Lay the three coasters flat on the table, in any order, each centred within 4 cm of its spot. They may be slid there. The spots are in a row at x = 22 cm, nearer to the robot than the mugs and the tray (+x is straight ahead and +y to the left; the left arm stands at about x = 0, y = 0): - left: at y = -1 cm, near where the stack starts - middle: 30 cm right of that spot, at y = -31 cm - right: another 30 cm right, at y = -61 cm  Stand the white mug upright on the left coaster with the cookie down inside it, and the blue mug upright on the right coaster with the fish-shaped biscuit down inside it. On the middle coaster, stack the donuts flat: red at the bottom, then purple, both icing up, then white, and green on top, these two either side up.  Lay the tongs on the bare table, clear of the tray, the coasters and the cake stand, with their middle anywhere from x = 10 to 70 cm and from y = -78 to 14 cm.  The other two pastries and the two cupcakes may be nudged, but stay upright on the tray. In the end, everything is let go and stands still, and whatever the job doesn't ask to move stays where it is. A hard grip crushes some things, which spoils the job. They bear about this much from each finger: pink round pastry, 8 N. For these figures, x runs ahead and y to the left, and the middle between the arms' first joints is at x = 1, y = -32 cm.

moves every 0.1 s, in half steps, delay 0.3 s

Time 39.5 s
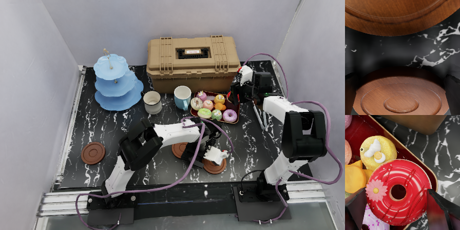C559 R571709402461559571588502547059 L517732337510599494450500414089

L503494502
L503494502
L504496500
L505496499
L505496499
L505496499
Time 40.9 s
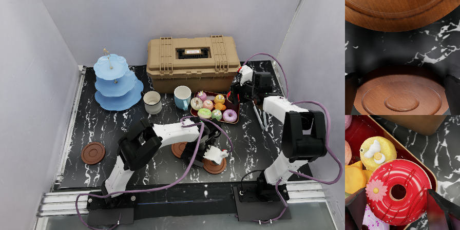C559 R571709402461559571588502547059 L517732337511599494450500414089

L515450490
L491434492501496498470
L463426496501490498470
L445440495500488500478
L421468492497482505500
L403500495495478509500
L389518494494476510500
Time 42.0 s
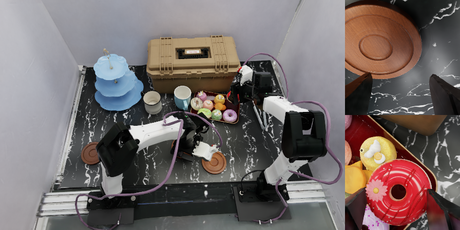C559 R571709402461559571588502547059 L502720336511599495457500410059

L429508502499482502500
L429508502500484500500
L429510502500484500500
L411514500499482502500
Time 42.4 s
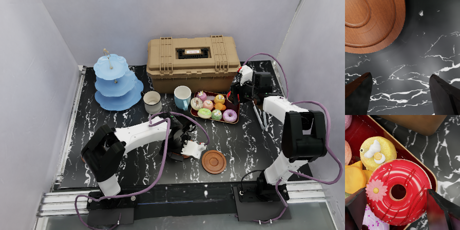C559 R571709402461559571588502547059 L490719336512599496465501406059

L431510503499486502500
R483496485500496500490 L431510503499488502500
R466492470500492500490 L427512501498490503500
R451488457500486500490 L410514497496486502500
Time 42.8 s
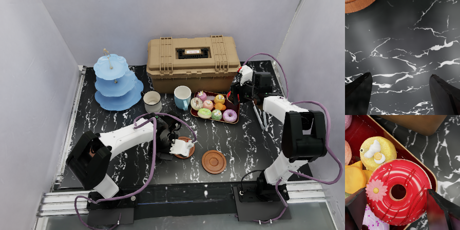C559 R571709402461559571588502547059 L478719335513599498475501403059

R459496456497488501490 L428512496496490502500
R456512441491486499490 L429510497496492502500
R449526430487484499490 L427512493495492504500
R433532413485480498490 L407516491492488505500
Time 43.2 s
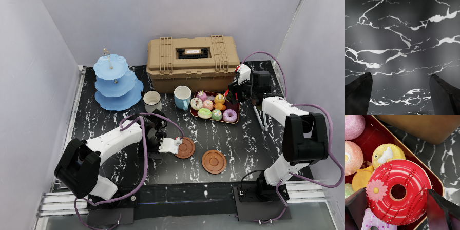C559 R566704401458555572586500551059 L467719336513599501484503401059

R444530422485484498490 L426514488492492505500
R449530425488484497490 L426512488493494503500
R451536426486486496490 L425512485492494502500
R443546417483484497490 L407514484491490504500
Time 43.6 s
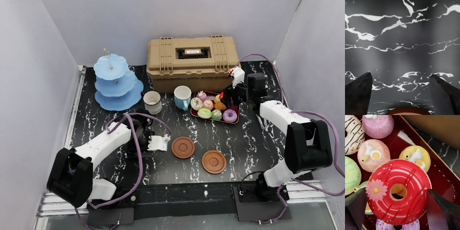C559 R557702394452555569582499558059 L455719337513599504492505400059

R454544430486486496490 L425512485489492503500
R458544430486488496490 L429514483489496503500
R458548430486490496490 L427514482487496502500
R447550421486486496490 L411514481488490500500
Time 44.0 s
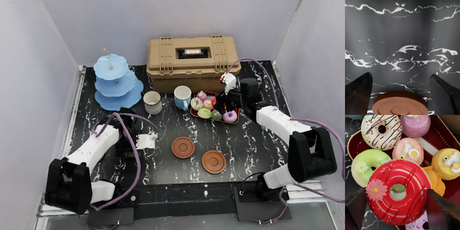C559 R547702385445555563575499566059 L443719338513599506501506400059

R458544435489490496490 L431514482488494500500
R461540441490492497490 L434514481489496498500
R460538443493492496490 L433514483489498498500
R449542434493488496490 L420514482489494498500
